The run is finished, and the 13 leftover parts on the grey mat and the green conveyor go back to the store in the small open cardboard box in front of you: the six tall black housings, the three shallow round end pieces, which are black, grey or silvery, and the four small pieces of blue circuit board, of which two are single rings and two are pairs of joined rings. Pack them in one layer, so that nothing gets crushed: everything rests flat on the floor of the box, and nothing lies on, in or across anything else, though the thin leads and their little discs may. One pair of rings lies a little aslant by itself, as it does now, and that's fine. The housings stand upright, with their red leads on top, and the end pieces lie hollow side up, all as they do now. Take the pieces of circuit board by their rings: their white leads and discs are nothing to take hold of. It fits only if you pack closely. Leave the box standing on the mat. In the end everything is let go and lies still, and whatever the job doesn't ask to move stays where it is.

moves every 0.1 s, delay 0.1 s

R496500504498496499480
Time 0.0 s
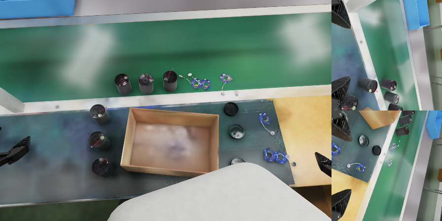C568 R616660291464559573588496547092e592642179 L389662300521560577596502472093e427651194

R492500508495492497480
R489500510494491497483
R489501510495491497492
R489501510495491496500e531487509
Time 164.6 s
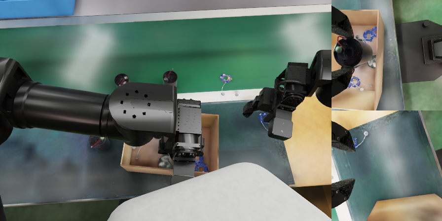C568 R579683317500600500404500528054e630593258 L511659282500600500400500506059e425584280

R512506506500508500500e502506495 L514500501500502500500
R512505507500508501500 L515500500
R513505507500508500500 L510499500e510493503
R514505507500509500500 L504498500e504491501
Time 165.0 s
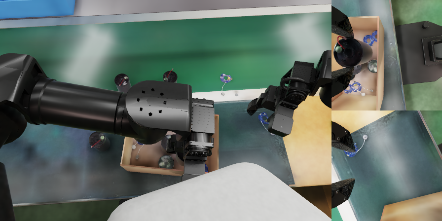C568 R584686319500600500408500539054e631595257 L516659282500600499400500508059e430584282

R512505507500509500500 L499499502
R512505507500509500500
R512506507501508500500
R513506507501508500500
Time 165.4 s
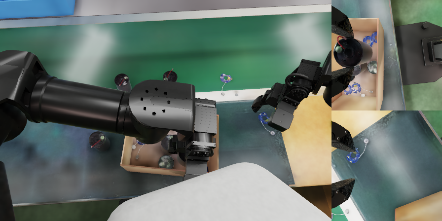C568 R588688322500600500414500550054e631595256 L517659282500600499400500508059e431582282

R513506506500508500500
R512506506500508500500
R511507507500508500500
R510507506500508501500
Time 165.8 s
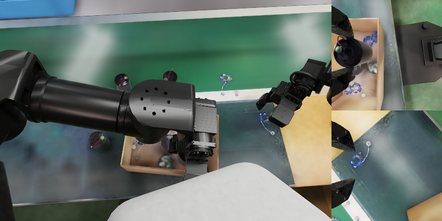C568 R594690324500600500420500560054e632596256 L517659282500600500400500508059e431582282

R510507506500507501500 Le501494500
R509506505500507500500 Le501493500
R507505504500506500500
R505505503500504500500
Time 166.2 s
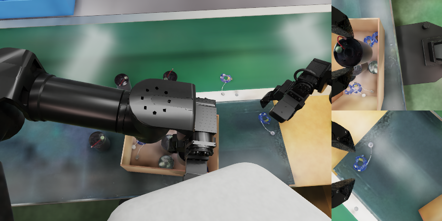C568 R598693326500600500427500568054e631596256 L517659282500600500400500508059e431580282

R506506504500504500500
R505505504500504500500
R504505503500504500500
R503504502500504500500
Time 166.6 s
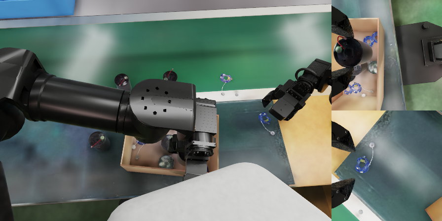C568 R600695328500600500431500572054e631597256 L517659282500600500400500508059e431580282

R503505502500503500500
R503504502500503500500
R502504502
R502504502500502500500
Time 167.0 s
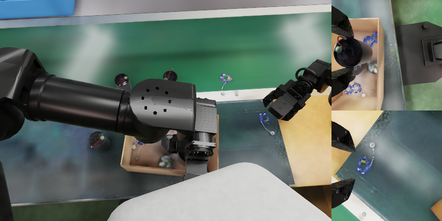C568 R601696328500600500434500575054e631598256 L517659282500600500400500508059e431580282

R502504502501502500500
R501502501
R501502500500502500500
R501503501
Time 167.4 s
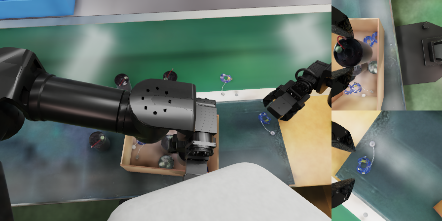C568 R602698329500600500436500577054e630598257 L517659282500600500400500508059e431580282

R501504501500502500500
R501504501500503500500
R501504501
R500505501500502501500
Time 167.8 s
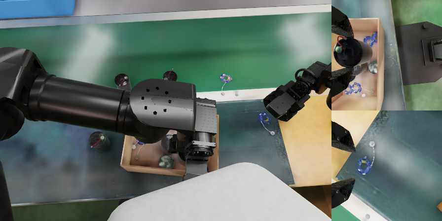C568 R602699329500600500439500579054e630599257 L517659282500600500400500508059e431580282

R500505501500502501500e499506498
R501503500
hold
hold
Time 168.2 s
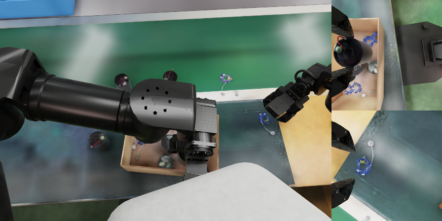C568 R602701329499600500440500580054e630600256 L517659282500600500400500508059e431580282

hold
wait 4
R500505501500501500510 L500506500
R500509501500501500510 L500512500
R499512500500501500508 L500515500
